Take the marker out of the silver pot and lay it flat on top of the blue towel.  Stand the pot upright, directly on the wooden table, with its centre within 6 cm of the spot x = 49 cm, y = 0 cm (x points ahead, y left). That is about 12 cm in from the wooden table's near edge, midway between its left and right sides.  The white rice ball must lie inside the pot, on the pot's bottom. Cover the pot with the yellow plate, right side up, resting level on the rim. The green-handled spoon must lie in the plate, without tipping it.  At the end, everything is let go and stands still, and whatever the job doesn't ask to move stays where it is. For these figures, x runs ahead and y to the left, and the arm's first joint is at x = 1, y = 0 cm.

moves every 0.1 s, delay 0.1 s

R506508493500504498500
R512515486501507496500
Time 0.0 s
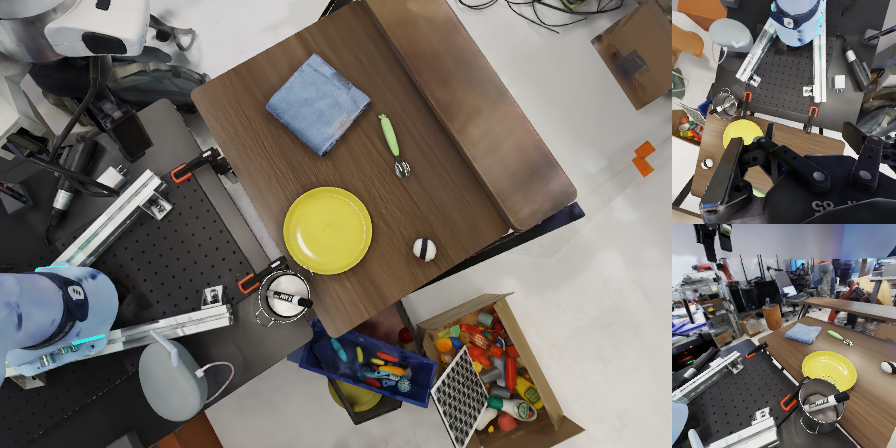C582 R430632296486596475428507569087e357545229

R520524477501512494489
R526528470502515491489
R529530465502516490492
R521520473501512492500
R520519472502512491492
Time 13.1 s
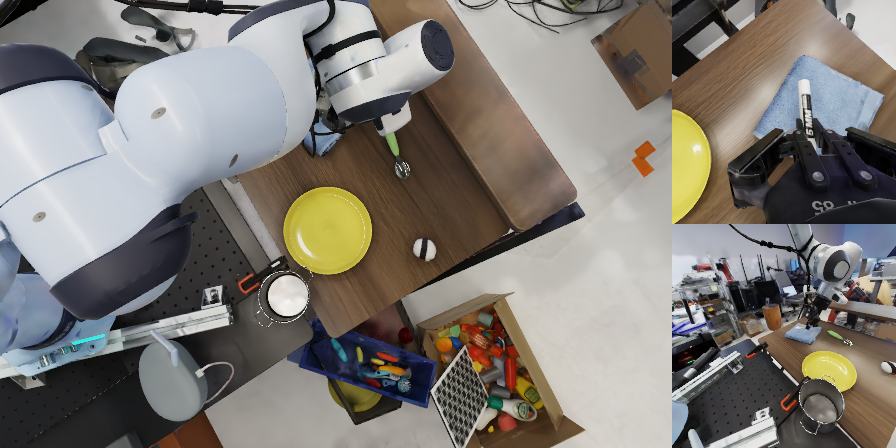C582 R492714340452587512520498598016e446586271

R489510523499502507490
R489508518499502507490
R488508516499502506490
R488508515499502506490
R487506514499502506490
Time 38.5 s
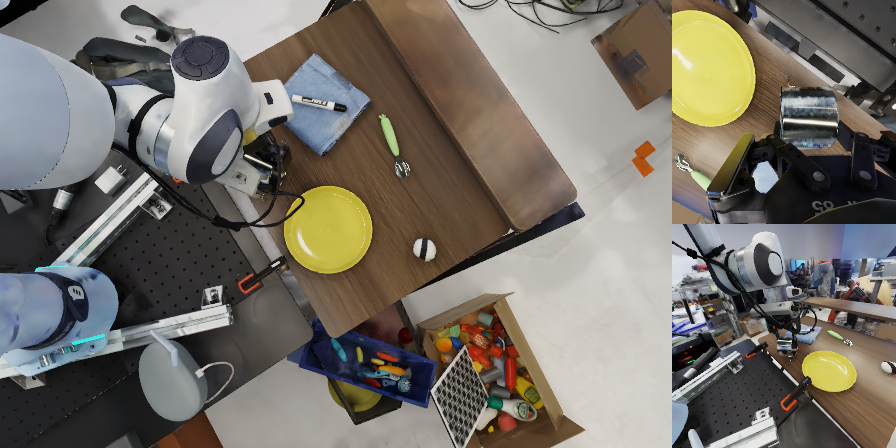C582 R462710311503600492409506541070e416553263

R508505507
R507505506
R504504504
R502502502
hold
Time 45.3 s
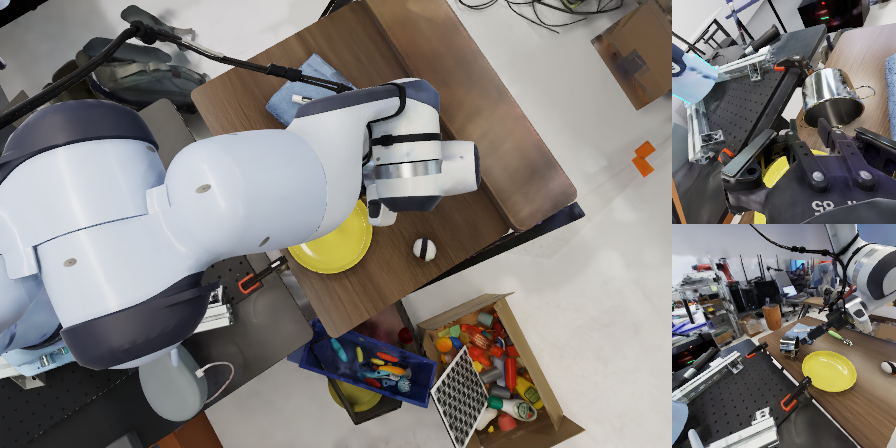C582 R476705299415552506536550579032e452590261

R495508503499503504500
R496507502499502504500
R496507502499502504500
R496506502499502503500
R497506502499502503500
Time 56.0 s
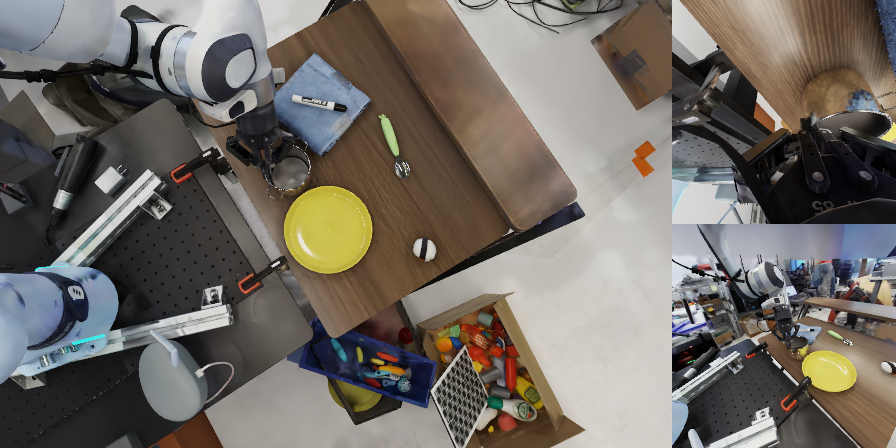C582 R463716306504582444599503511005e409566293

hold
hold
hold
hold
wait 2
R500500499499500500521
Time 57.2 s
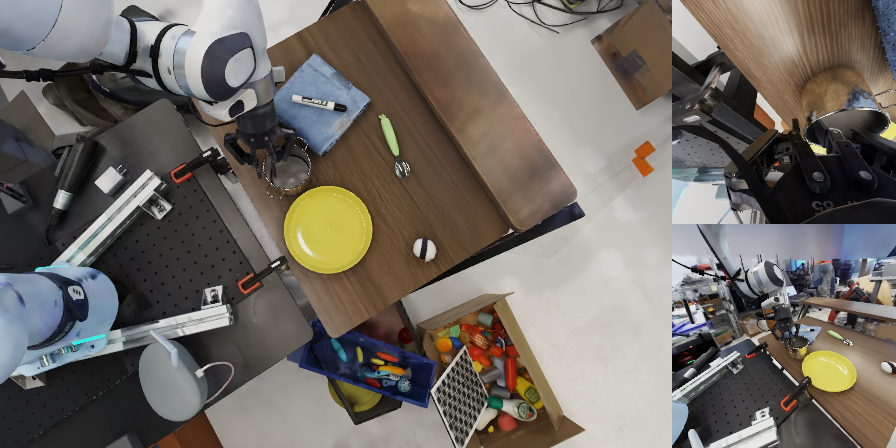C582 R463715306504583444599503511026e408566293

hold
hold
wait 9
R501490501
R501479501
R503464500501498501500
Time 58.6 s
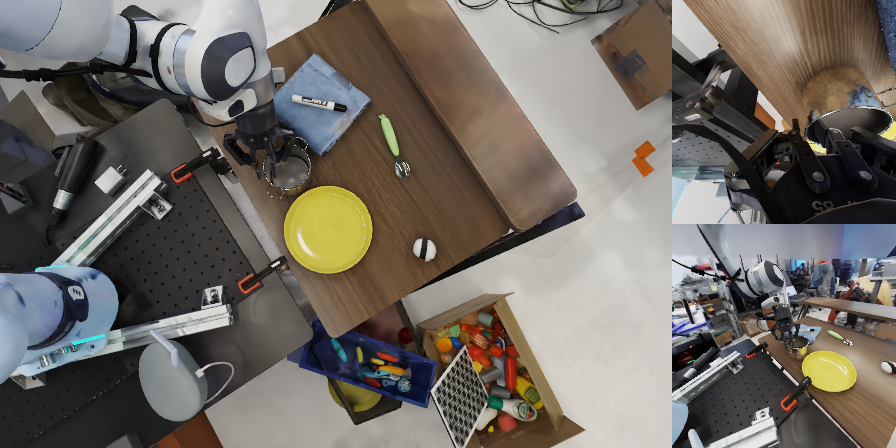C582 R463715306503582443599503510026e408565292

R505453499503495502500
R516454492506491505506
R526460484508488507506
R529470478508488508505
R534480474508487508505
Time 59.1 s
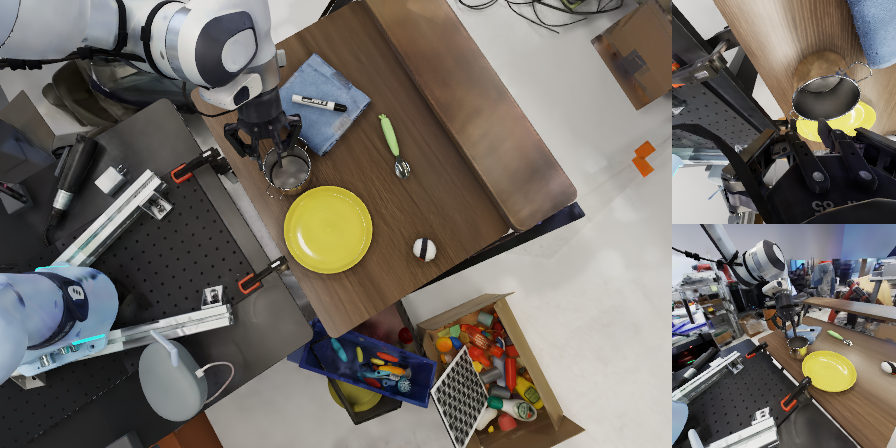C582 R468701306503585447598508518032e407559285

R537488474509485508505
R536494478510485507505
R538497479510484506504
R539499479511484506500
R537500481510485506500
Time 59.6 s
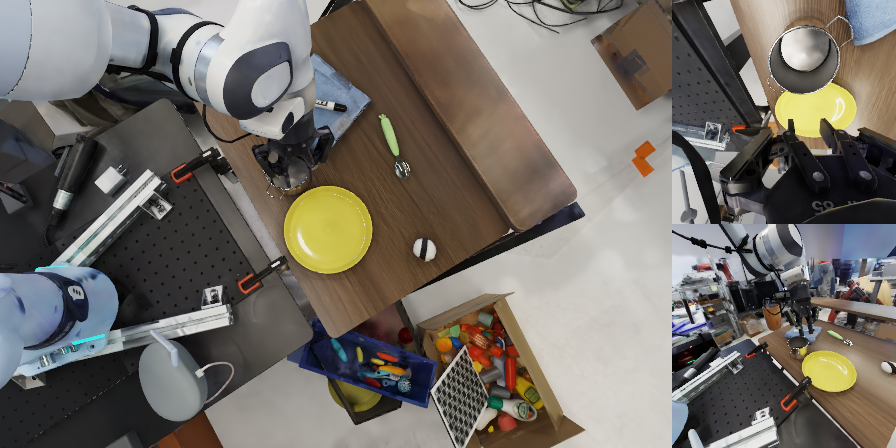C582 R482697297502589455592516535040e411556277

R538501481511485506505
R541501483511485506505
R539502486511486505500
R541504487511485505505
R543508487512484505505
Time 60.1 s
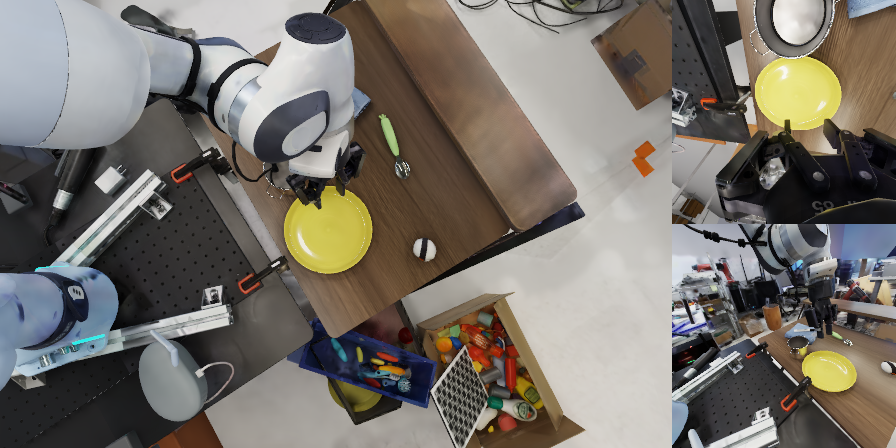C582 R496696288502593464583519553047e416556272

R541510489511486504500
R544513488511485504505
R545515487510485504505
R543515489510485503500
R546516488510485502500
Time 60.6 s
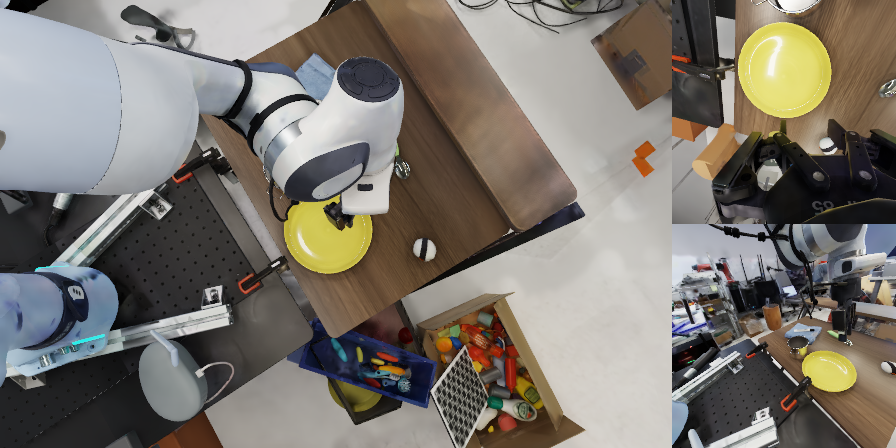C582 R510697282501597475570517570056e423558267

R547517487511484502500
R545517488510485502500
R547519487510485501514
R548520487510485501514
R546521488510486501511
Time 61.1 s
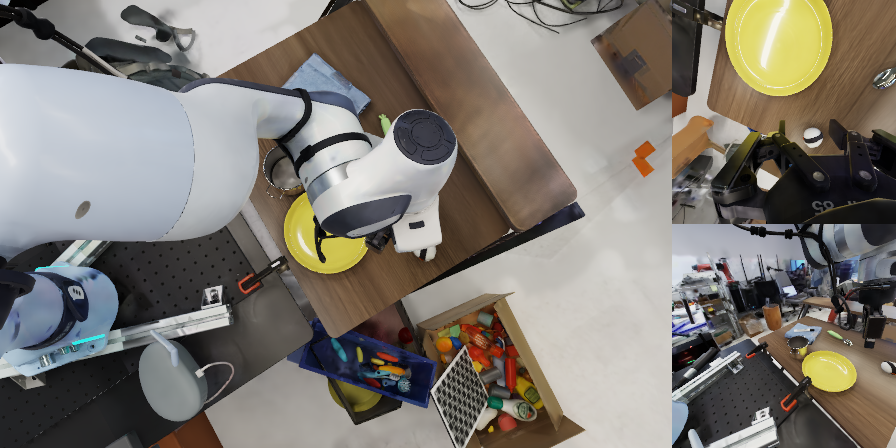C582 R523700275500599486554512583064e432564262

R544523488510486500500
R539523490509487500500
R534522492508489500500
R530520494507491499500
R524517497506493499500
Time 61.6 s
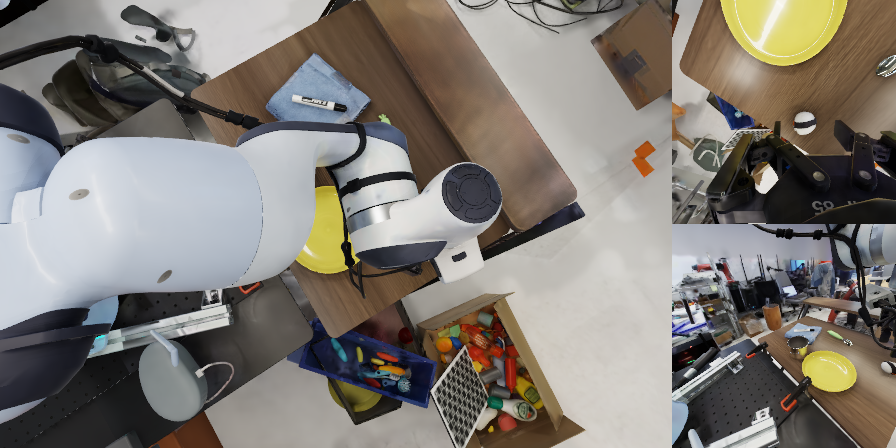C582 R536705269499600495538505592070e441571257

R519516499504496499500
R515516500503498499500
R513516500
R511516499
R511516498
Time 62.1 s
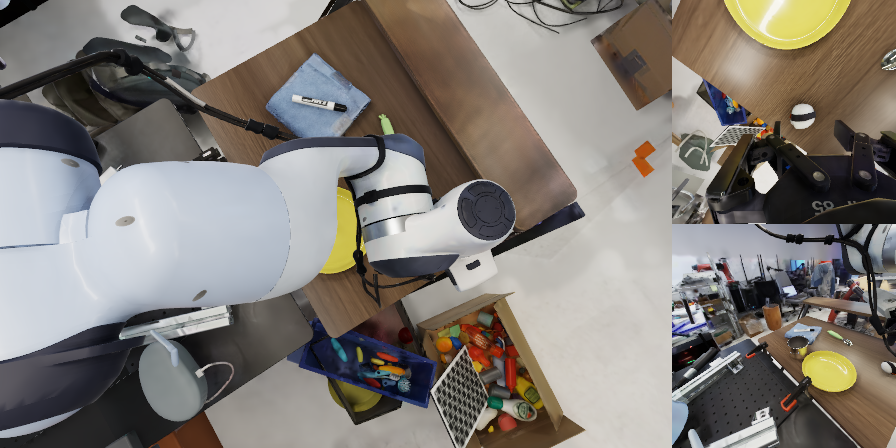C582 R541709268500600498534502594070e445576255

R511515498
R510514498503500500500
R509512499
R507509499
R505508500
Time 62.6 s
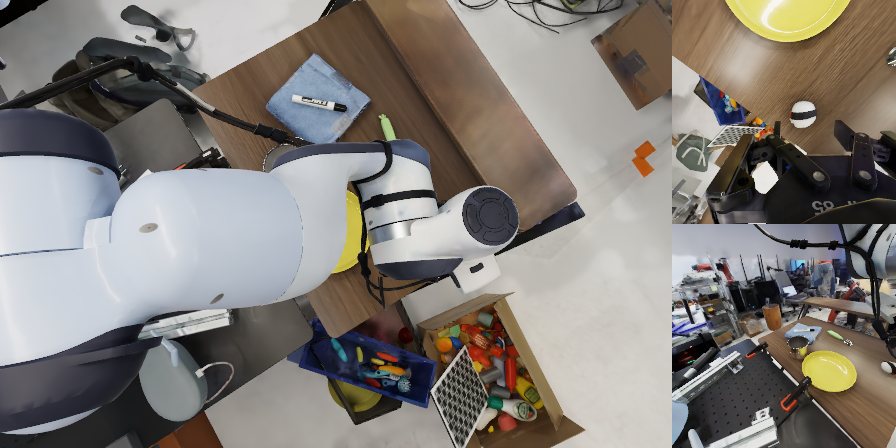C582 R542711268500600498533502594070e447578254

R504507500
R503506501
R503506500
R503506499
R503504499
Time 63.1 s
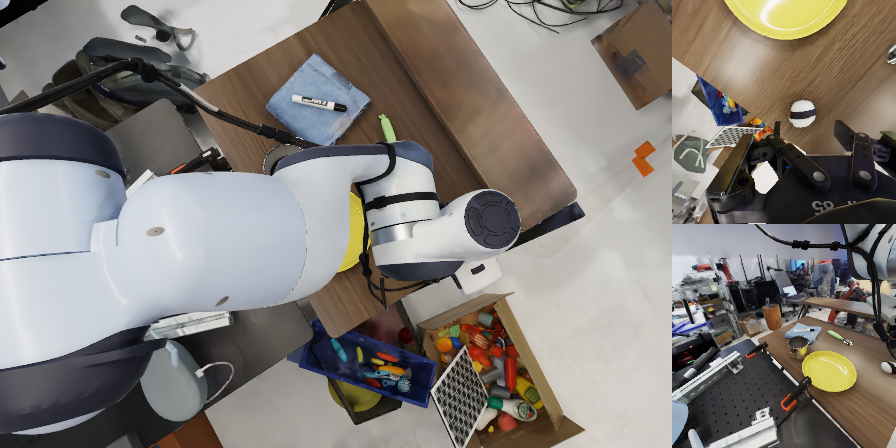C582 R543712268499600500533500594070e447579254

R502503500
hold
hold
hold
hold
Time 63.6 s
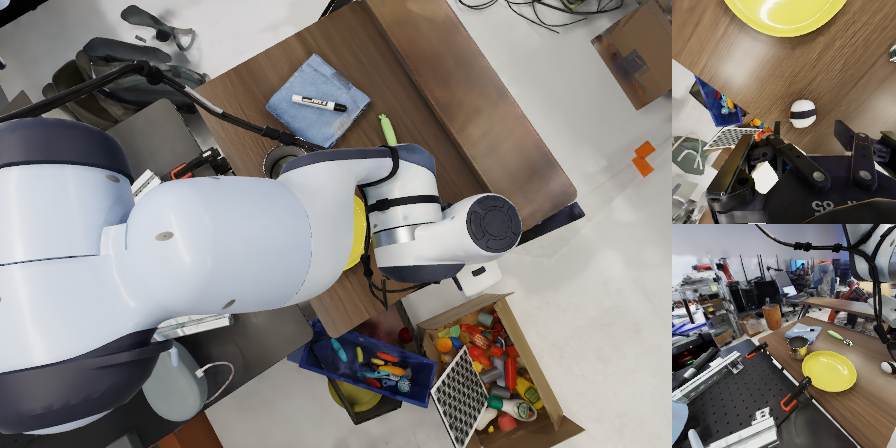C582 R544713268499600500533500594070e448580254

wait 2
R500508500
R500516500
R500517500
R501520501
R502519501
R503517501
R504514501
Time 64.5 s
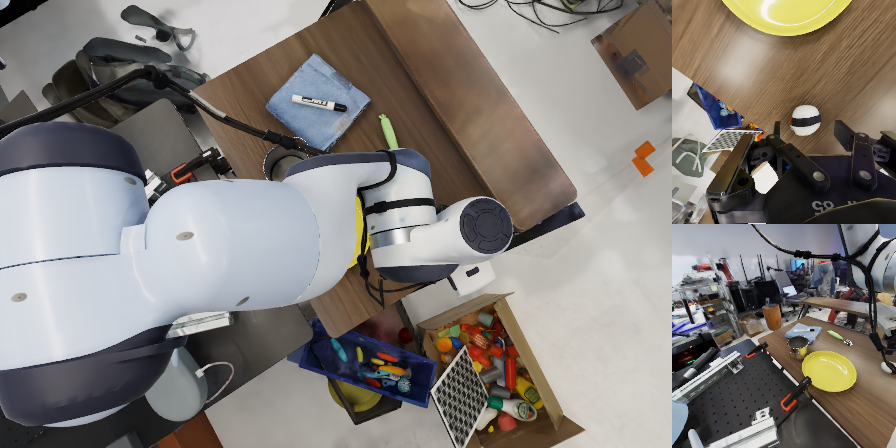C582 R543719268499600500533500594070e450583254

R504513501
R504511501
R503511501
R503511501
R503510501
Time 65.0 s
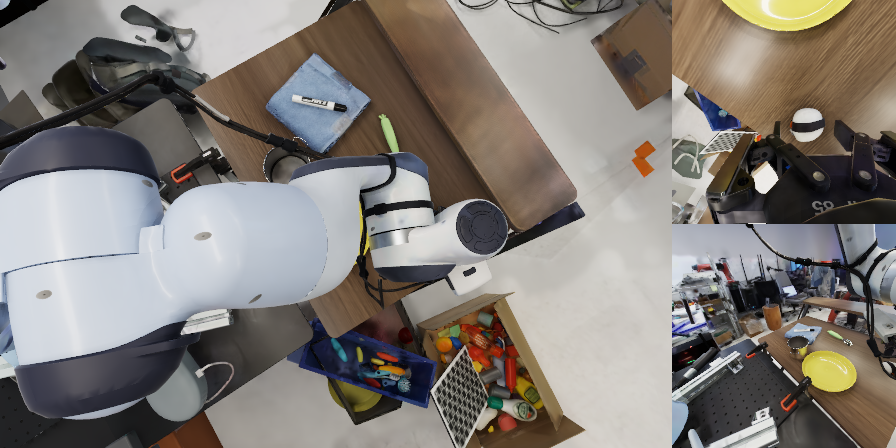C582 R543723268499600500533500594070e451586254

R503507501
R503505500
R503503500
R503502500
R502501500500500499460
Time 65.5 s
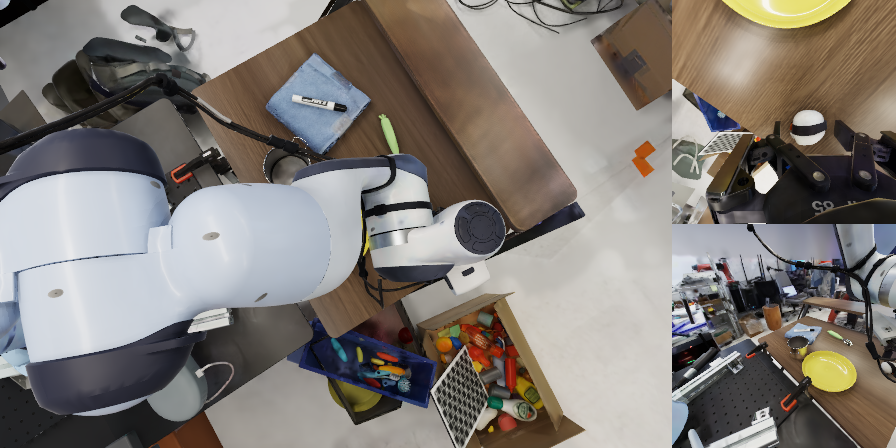C582 R543725268499600500533500594070e452587254

R502501500500500499460
R501501500500500499460
R501501500499500499460
R500501500499500499460
R500500500499500500464
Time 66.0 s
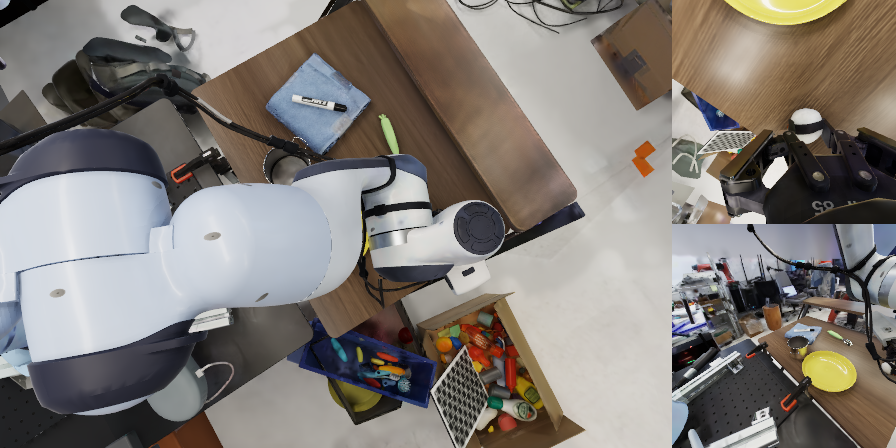C582 R544726268500600500533500594035e452588254

R499500500499500500466
R499500500499500500466
R499500500499500500466
hold
hold
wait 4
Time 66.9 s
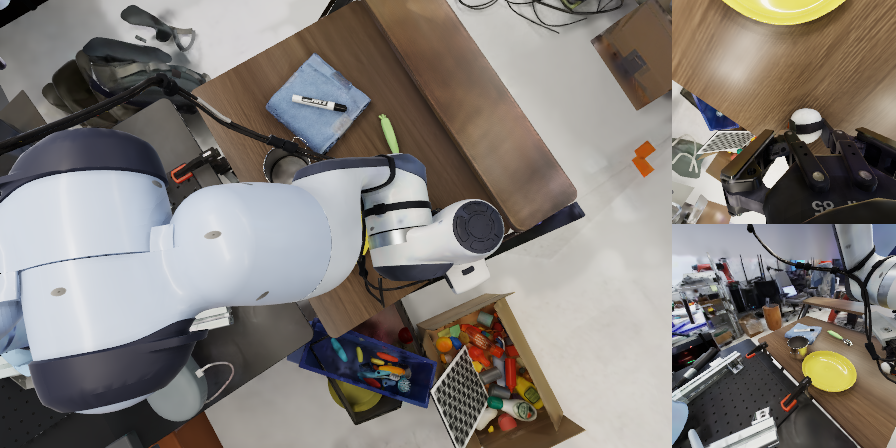C582 R544726268500600500533500594034e452588255

R500500498
R500500498
R499500498
R499500498
hold
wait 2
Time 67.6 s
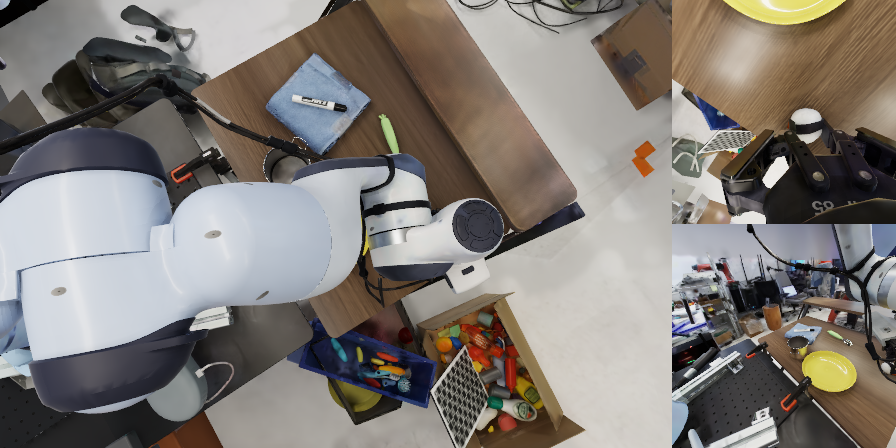C582 R544726268500600500533500594034e452587255

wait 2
R496489502500498500490
R493479504500495500490
R481472511500490500490
R469467516501486500490
R460467521501483501490
R455468523502482501490
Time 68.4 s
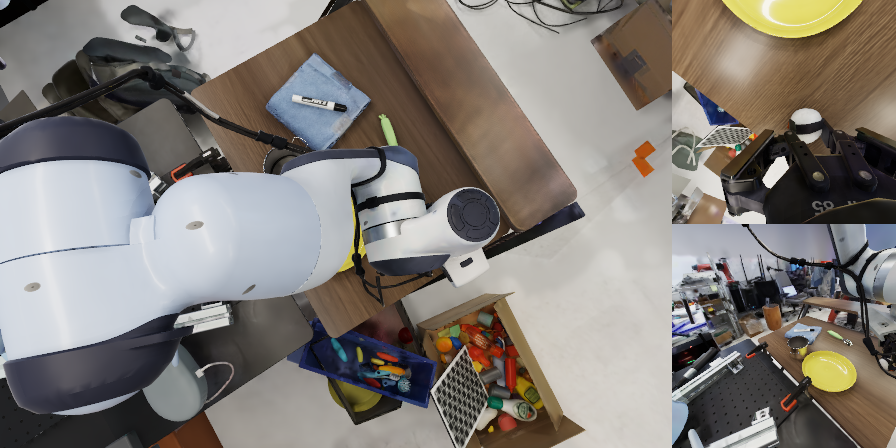C582 R541721271500600498526501597034e449583256

R452470523502481500490
R452472522502480500490
R462478514501485500490
R463478514501485500490
R462478516501484500490
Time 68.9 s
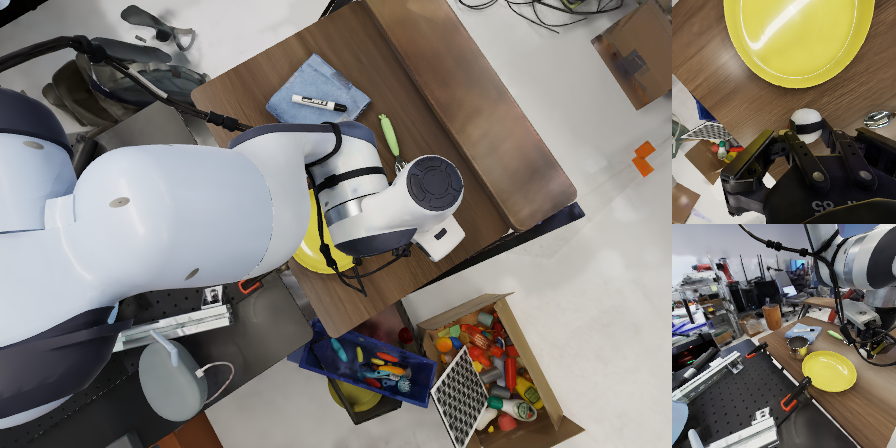C582 R527714279500600499506501600034e441572256

R458477520501481500490
R467480516501485499490
R465480516501485499490
R464480517501484499490
R459479519501482499490
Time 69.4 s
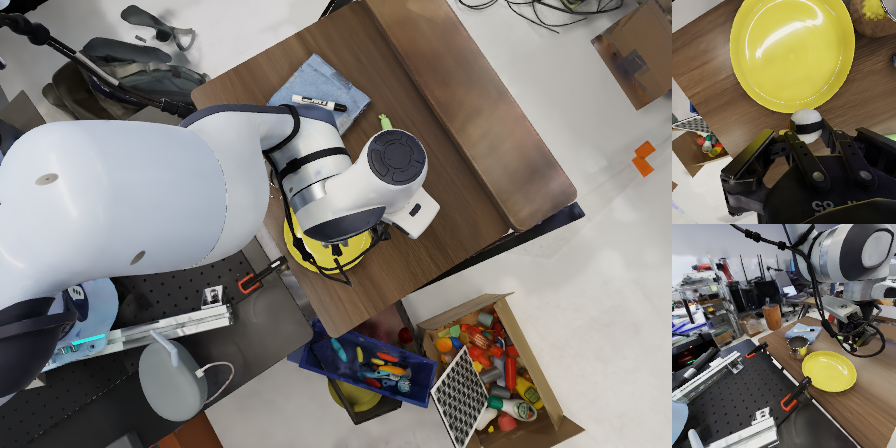C582 R515710286499600499488501599034e435565257

R468481515501486499490
R467481515501485499490
R465480516501484499490
R460480519501482499490
R469483515501486499490
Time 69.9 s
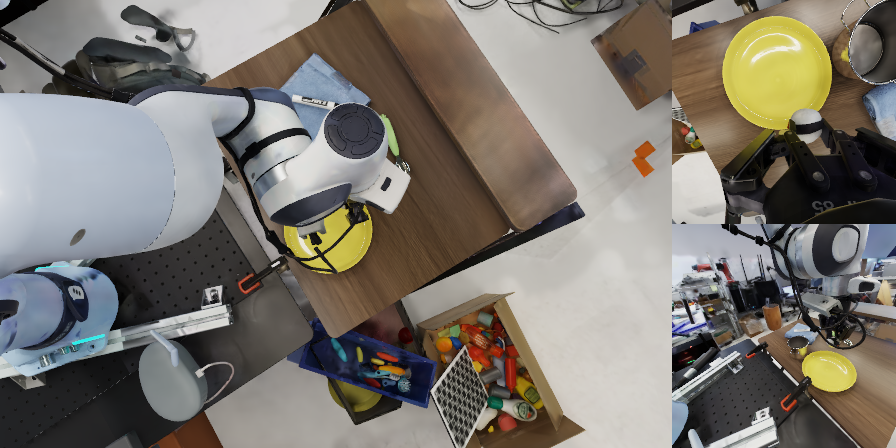C582 R502706293499600499471501596034e428559257

R468483516501485499490
R466484517501483499490
R462484519501481499490
R470485515501486499490
R471487514501486499490
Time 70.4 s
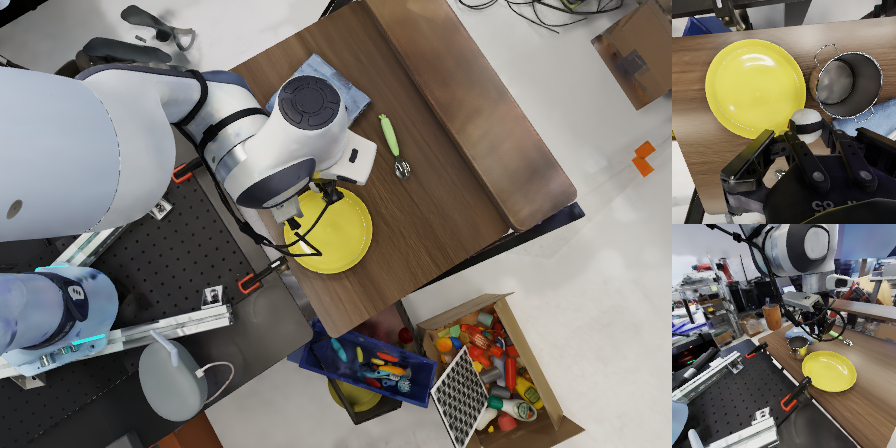C582 R489703300499600499454500589034e422555258

R473489513501486499490
R474491513501486498490
R476491513501487498490
R480491511501489498490
R485493508501492499490
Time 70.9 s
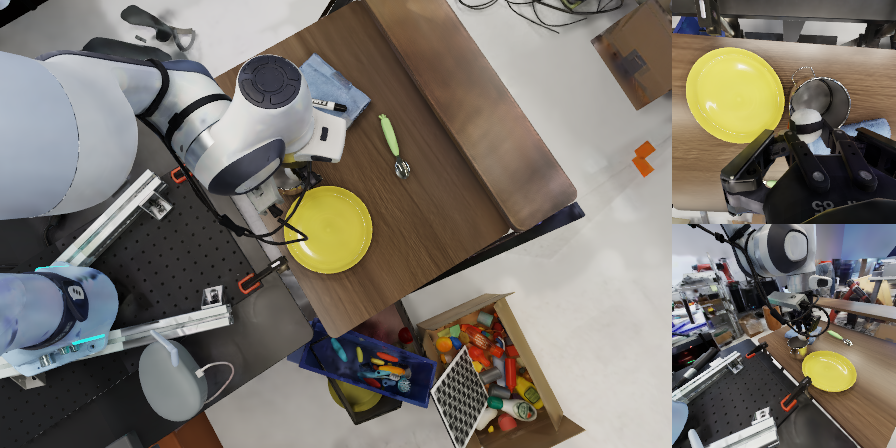C582 R479703306499600499442500581034e417552259

R490496505501494499490
R493498504501495499490
R495499504501495498490
R495499505501496498490
R496500506501496499490
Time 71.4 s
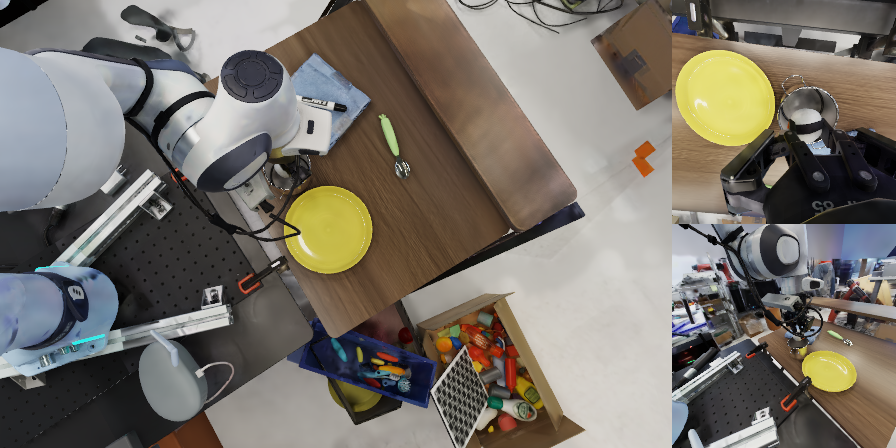C582 R474704307499600499437500578034e416552260

R496500506501497499490
R499499505
R501499504
R502498504
R503498504
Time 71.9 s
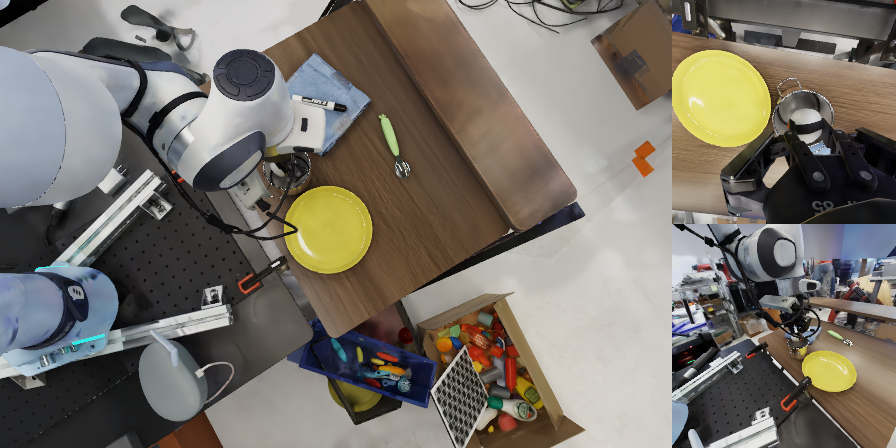C582 R473704308499600499435501576034e416552260

R503498504
R503498504
R502498503
R502498502
R501499502
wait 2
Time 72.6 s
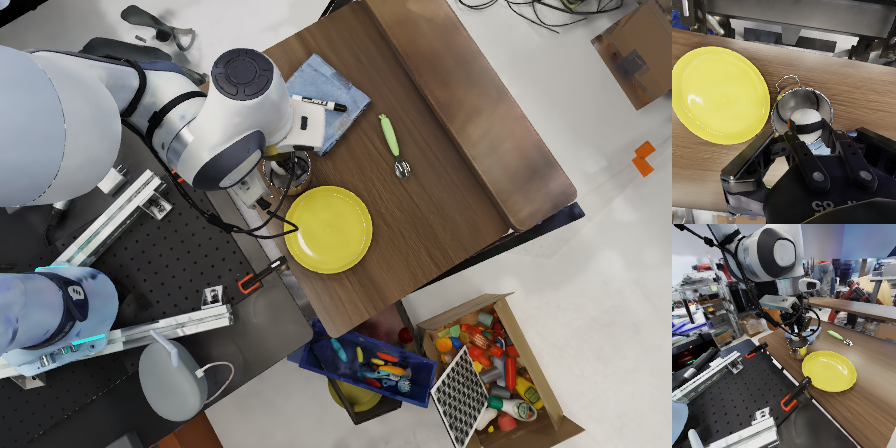C582 R473704309500600499435500576034e416552260

hold
R502499499
R502499499
R502499499
hold
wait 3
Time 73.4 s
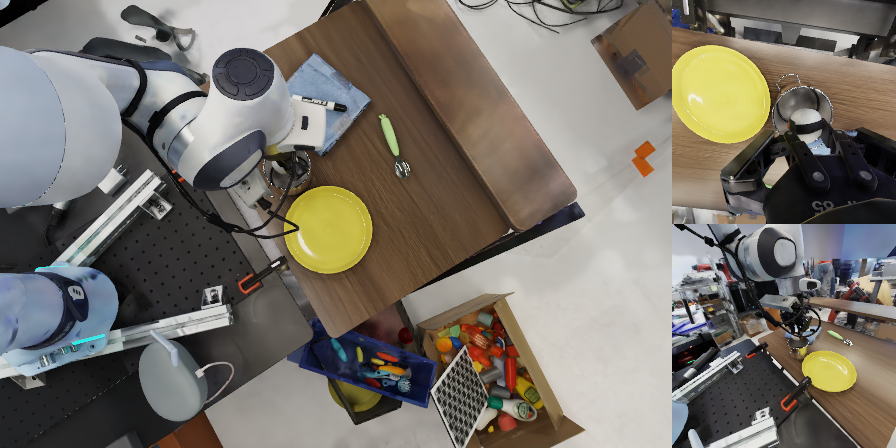C582 R473704309500600500435500576034e416552260

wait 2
R500510499
R501520498
R501528498
R503532499
R503531500
R503525502
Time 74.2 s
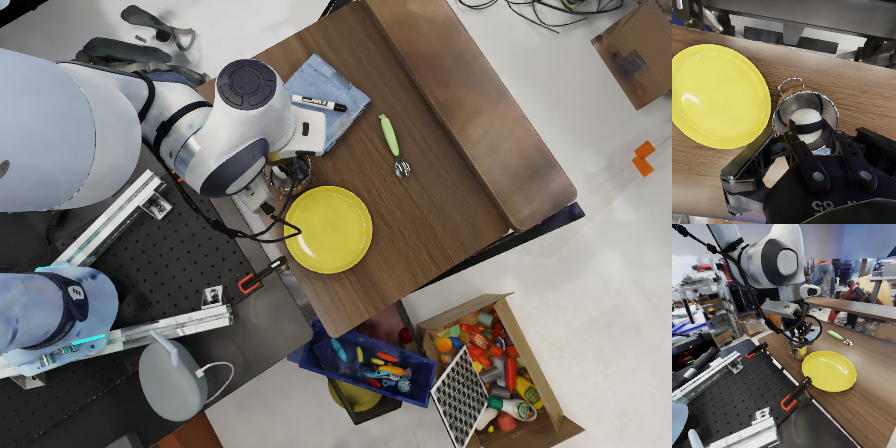C582 R473710308500600500433500575034e420554261

R503520504
R502517504
R502515504
R502515503
R502515502
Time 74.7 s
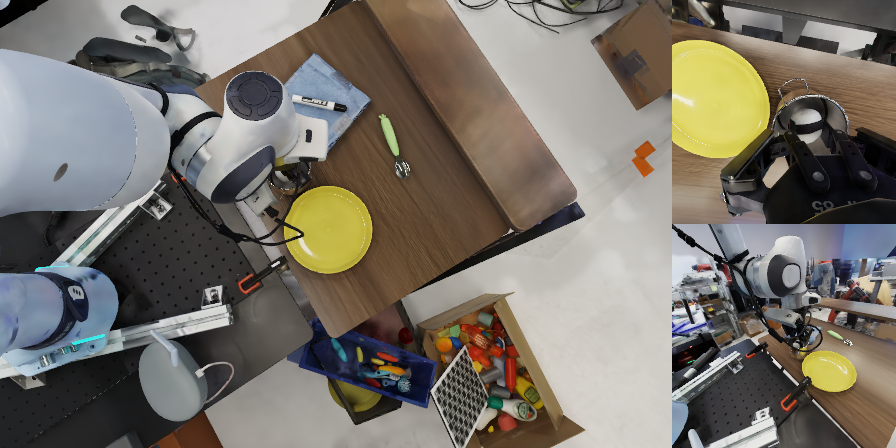C582 R473715308499600500434499575034e425558263

R502515502
R502512502
R501509502
R501506502
R501505502
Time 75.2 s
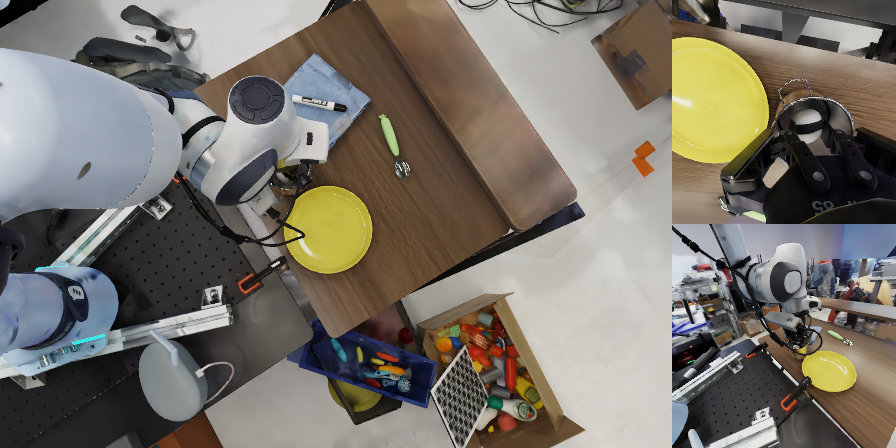C582 R473718308499600500434499575034e427560264

R502504502
R502504502
R501504502
R500503501
hold
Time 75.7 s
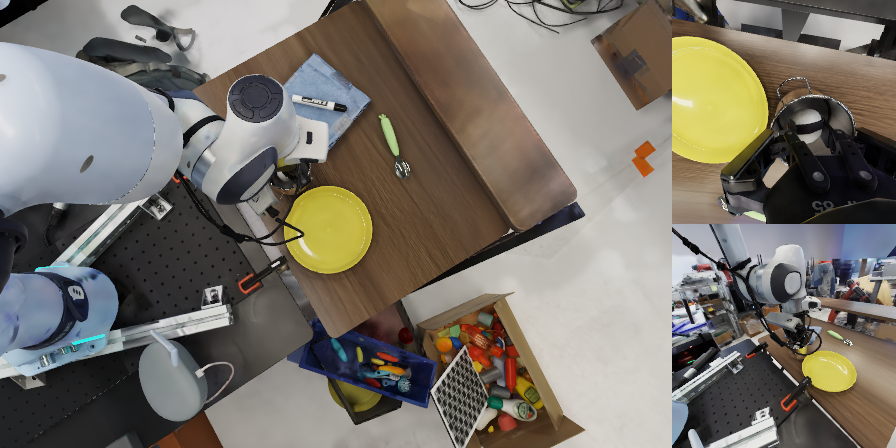C582 R474719309500600500435500576034e427560265

hold
hold
hold
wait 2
R500499500501500500518
R500499500501500500518
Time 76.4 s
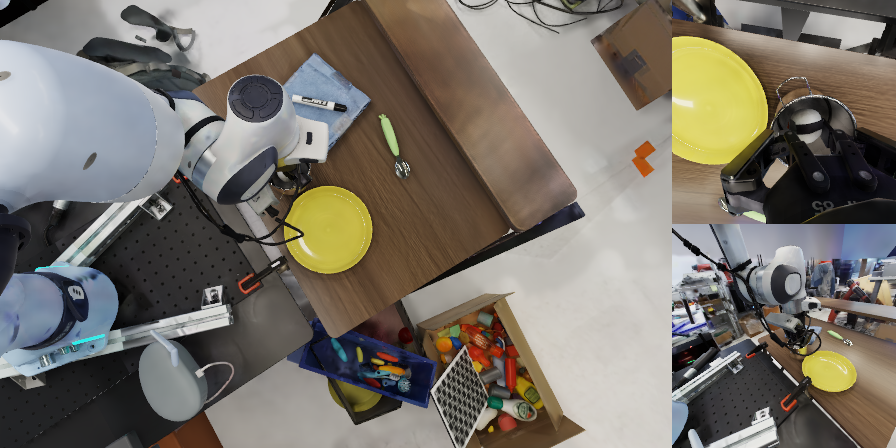C582 R474720309500600499435500576034e427561266

R499500499500500500518
R499500499500500500511
hold
hold
hold
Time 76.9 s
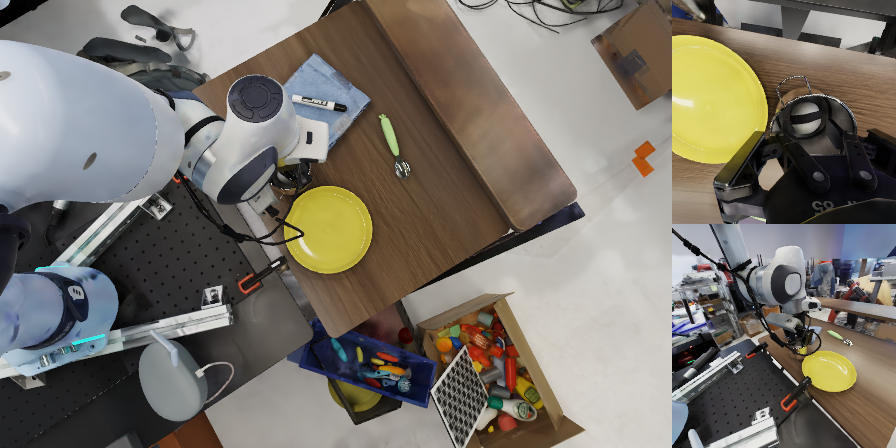C582 R474719309500600500435500576052e427561266

hold
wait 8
R500488500500500500494
R500477500500500500494
R500462499500500501495
R498450498
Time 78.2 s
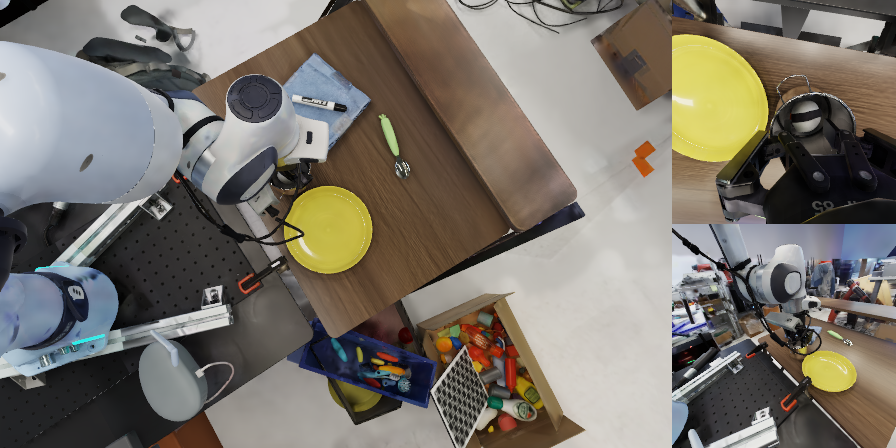C582 R475718309501600501435500576046e426560264

R507445488500493506500
R515444480500486510500
R525457473501483512493
R532471472503483512493
R532483478504484512495
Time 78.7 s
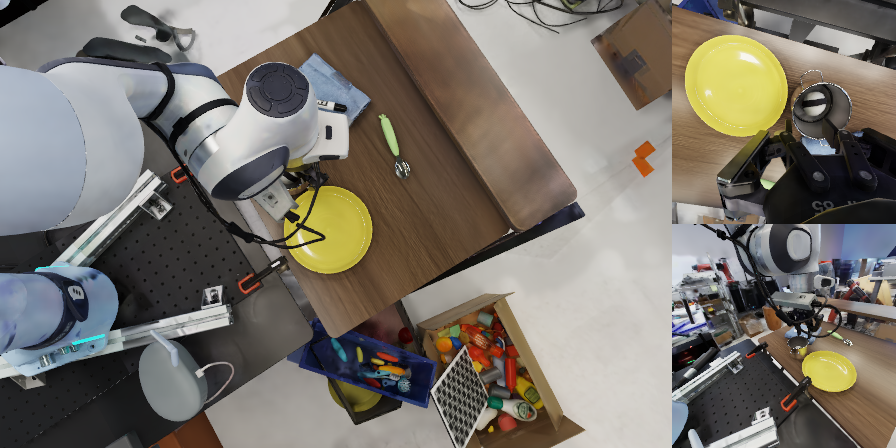C582 R482702303496600500428497569041e419553256

R531494482505484513500
R532500486506483514500
R532504490507484514500
R534507491508484514492
R536509491509484514492
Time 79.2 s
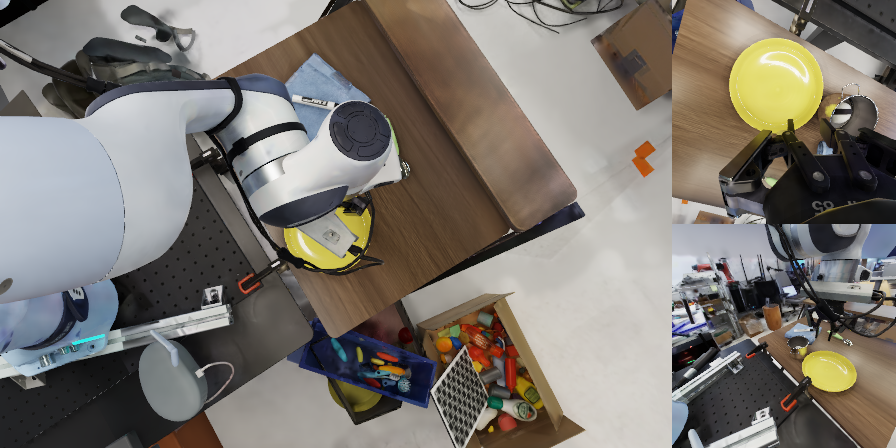C582 R495699290485599500417487554037e425556250

R535510491509485513494
R536512491510485513492
R537514490510484513492
R536515490510484513494
R534519491510485512500
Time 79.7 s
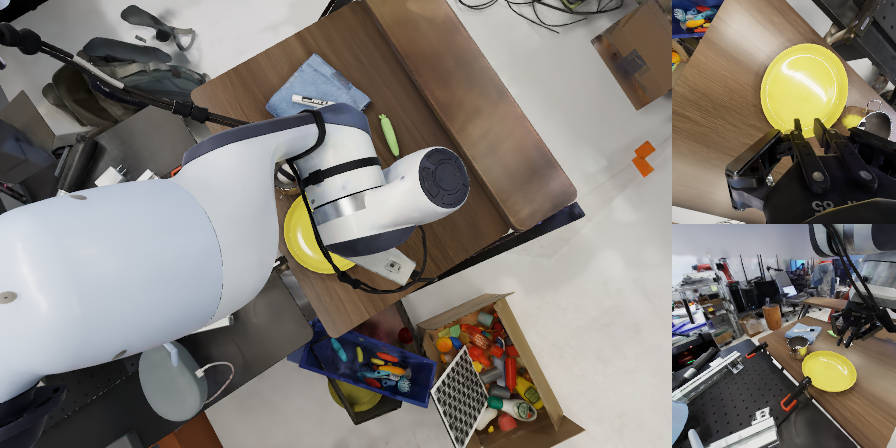C582 R507702280473596503411474537022e437565245

R530520492509486511500
R526520494508488510500
R521517497507489509500
R517513499506491508500
R512511502505493506500
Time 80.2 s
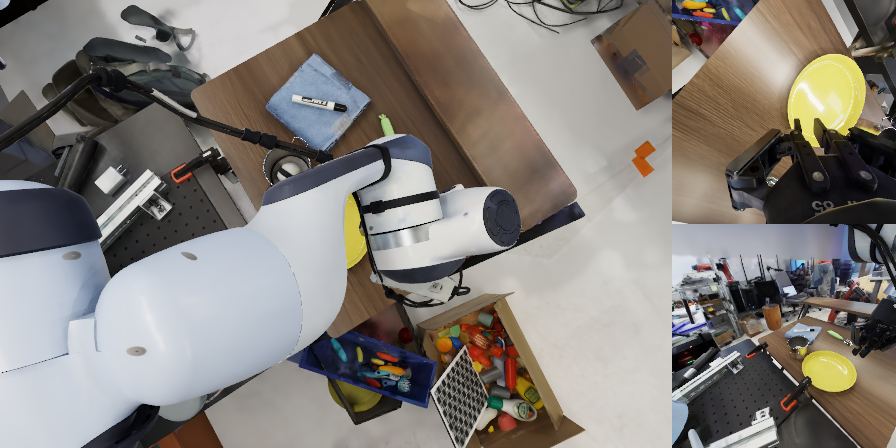C582 R517709274464593505410463523022e447577241

R508510504504494505500
R504509505504495504500
R502509505503495504500
R501508504503496504500
R501508504503496504500
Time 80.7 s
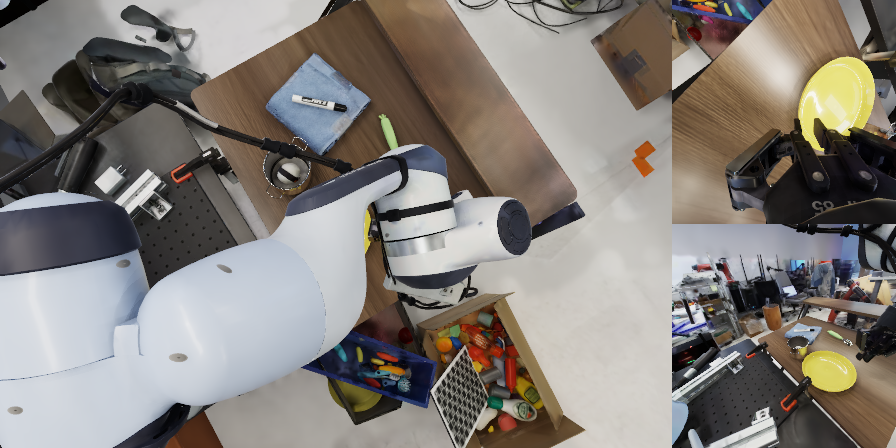C582 R519713273461592506410461520022e450583240

R500506504503496504500
R500504505503496503500
R499501506503497503500
R499499506503497503500
R499499506503497503500
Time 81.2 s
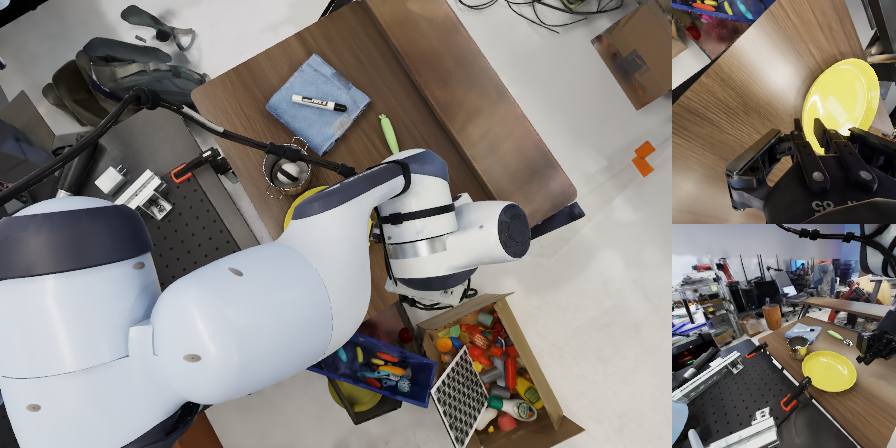C582 R520716272461592506410460519022e452585240

R499499506503497503500
R499499507502498503500
R500499507502499502500
R500500508
R499500507
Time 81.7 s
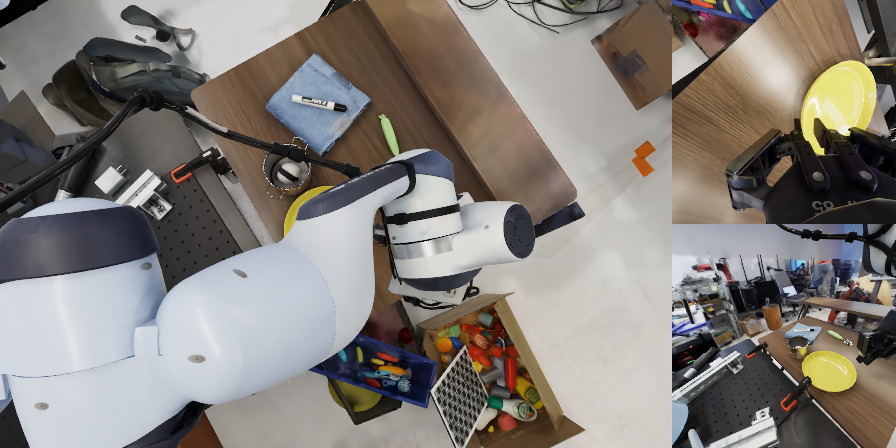C582 R520716272458591506411458516022e452586240

R499499505
R499499503
R499498501
hold
hold
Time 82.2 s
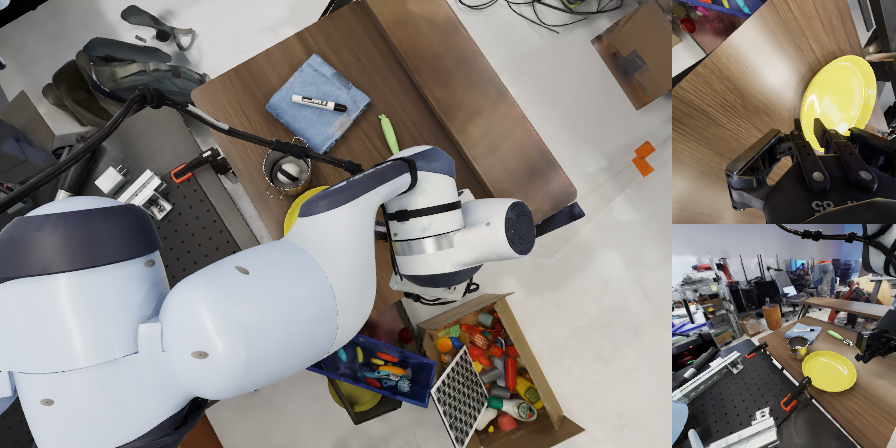C582 R520716274458590507411457515022e453587240

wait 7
R496507500
R493514501
R493514502
R493518503
R495520503
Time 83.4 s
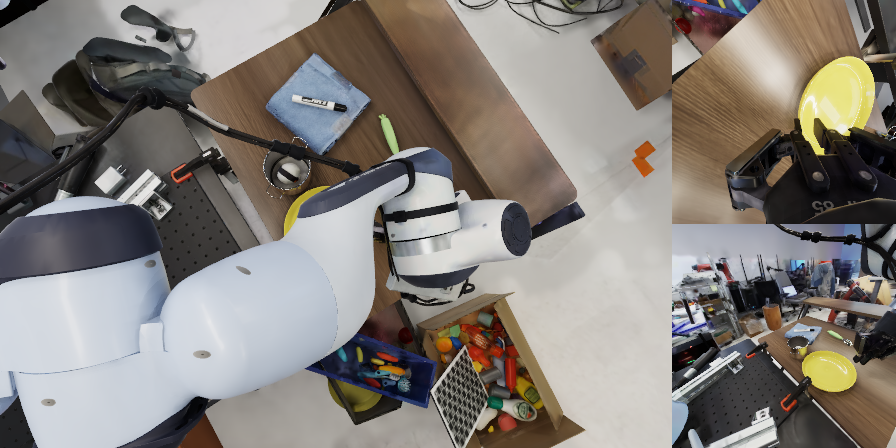C582 R518717274457590507412456515022e453587240

R496521504
R497520503
R498519503
R499517503
R500517503
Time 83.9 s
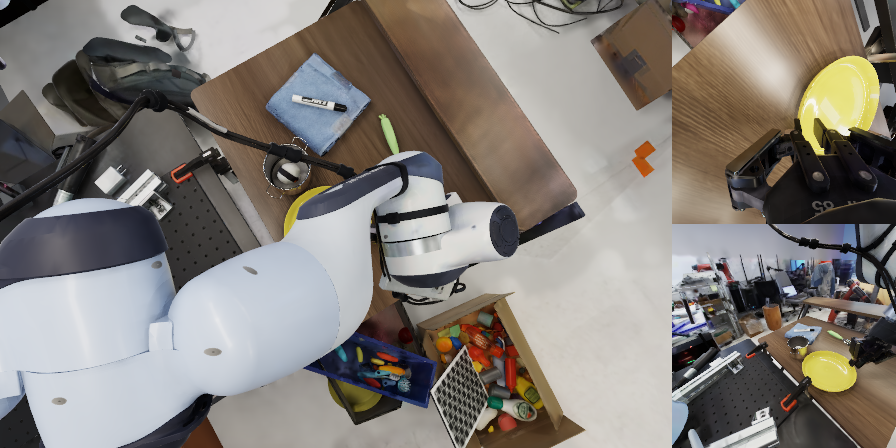C582 R515721274456589507412455515022e453588240

R500517503
R500515503
R501513503
R502511503499500497500
R503509502499500497500
